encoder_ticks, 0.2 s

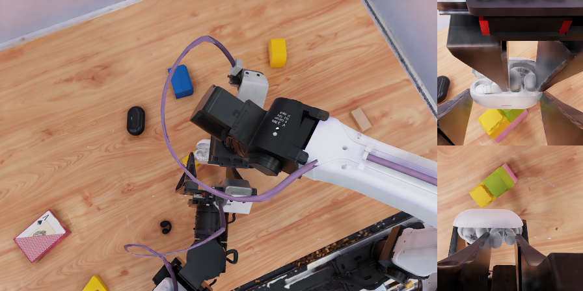R joints 38 97 79 -50 10 63, 298 -73 128, 40 9 -91, -40 -88 -26, 26. L joints -64 113 39 76 -37 16, 297 -50 108, 90 -45 1, -43 -87 -26, 68. Camera 157 -6 755, 24 -10 -96, -39 -92 0
2481,3147,2944,1478,2158,2763,26,1317,3338,2487,2916,1622,2233,68

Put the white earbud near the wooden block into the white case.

2479,3149,2943,1480,2154,2766,22,1317,3336,2488,2912,1625,2232,55
